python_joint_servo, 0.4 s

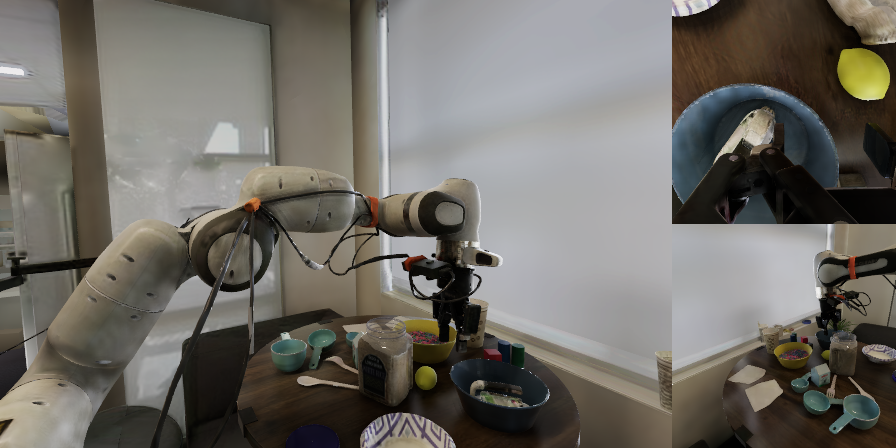R joints -5 34 4 -63 -7 90 13, 688 -53 120, -12 -6 -99, 23 97 -9, 62. Camera 171 -552 425, 44 89 -7, 90 -44 -2
arm.servo_j([-0.095, 0.588, 0.077, -1.106, -0.122, 1.573, 0.233])
arm.gripper.move(0.062)

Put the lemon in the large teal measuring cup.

arm.servo_j([-0.002, 0.665, 0.129, -1.049, -0.273, 1.496, -0.160])
arm.gripper.move(0.065)
